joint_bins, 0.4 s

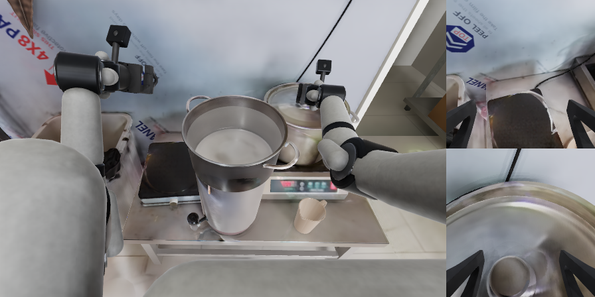R joints -34 -11 25 -56 -14 27 -3, 774 -271 385, 86 -16 -49, -18 -98 0, 74. L joints -11 18 17 -129 4 76 -31, 625 284 525, 85 -17 -50, -20 -98 -1, 87. Torso joints 494. Base. Camera 65 59 822, 70 0 -71, 0 -100 0

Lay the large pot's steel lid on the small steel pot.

138 125 125 125 127 124 126 0 126 128 128 128 128 131 127 248 128 128 128 128
